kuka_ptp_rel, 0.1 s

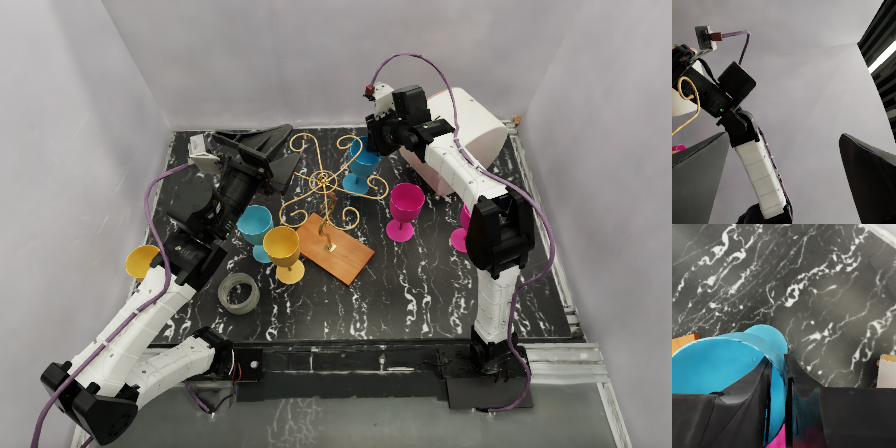R joints 21 116 105 -27 -17 -6, 500 -64 202, 60 54 -59, 62 -78 -8, 10. L joints -32 53 57 6 -4 -86, 280 105 450, 88 -45 17, -18 2 98, 88. Camera -185 8 959, 51 2 -86, -1 -100 -3

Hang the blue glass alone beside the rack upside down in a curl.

R: PTP_REL {A1 -0.44, A2 -0.37, A3 1.61, A4 -0.56, A5 -0.49, A6 1.93}
R: GRIP(0.0)
L: PTP_REL {A1 -0.72, A2 1.06, A3 -0.11, A4 1.75, A5 -0.78, A6 -1.89}
